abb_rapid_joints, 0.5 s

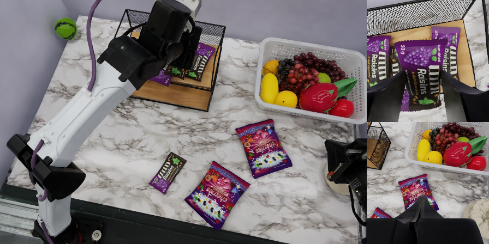R joints -7 54 64 -33 -17 -7, 307 -305 305, 91 15 -40, 16 -99 -1, 0. L joints -31 125 132 -46 -14 -11, 515 52 251, 78 -16 -61, -21 -98 0, 52. Camera 134 -29 779, 32 7 -94, 18 -98 -1
T_ROB_R: MoveAbsJ [-7.3,54.3,63.6,-33.0,-16.6,-7.2], vmax, fine, tool0;
T_ROB_R: g_MoveTo 0.0;
T_ROB_L: MoveAbsJ [-30.9,124.6,132.1,-45.8,-14.3,-11.2], vmax, fine, tool0;
T_ROB_L: g_MoveTo 52.1;

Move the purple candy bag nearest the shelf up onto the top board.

T_ROB_R: MoveAbsJ [-7.3,54.3,63.5,-33.0,-16.6,-7.2], vmax, fine, tool0;
T_ROB_L: MoveAbsJ [-30.5,128.0,136.9,-47.6,-13.6,-10.1], vmax, fine, tool0;
T_ROB_L: g_MoveTo 19.7;
